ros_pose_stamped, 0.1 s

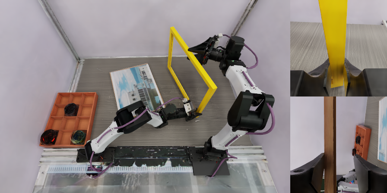R 435 -204 332, 51 86 -9, 4 -12 -99, 50. L 218 -280 89, 12 -99 9, -99 -12 -2, 19. Camera -115 14 859, 50 2 -87, 0 -100 -2
right_pose: {position: {x: 0.4353, y: -0.2037, z: 0.3323}, orientation: {x: -0.719, y: 0.162, z: -0.210, w: 0.643}}
right_gripper: {position: 0.0499}
left_pose: {position: {x: 0.2180, y: -0.2802, z: 0.0894}, orientation: {x: 0.500, y: -0.451, z: 0.557, w: 0.485}}
left_gripper: {position: 0.0192}

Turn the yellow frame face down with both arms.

right_pose: {position: {x: 0.4310, y: -0.2008, z: 0.3274}, orientation: {x: -0.718, y: 0.159, z: -0.188, w: 0.651}}
right_gripper: {position: 0.0498}
left_pose: {position: {x: 0.2158, y: -0.2799, z: 0.0845}, orientation: {x: 0.506, y: -0.456, z: 0.548, w: 0.486}}
left_gripper: {position: 0.0062}
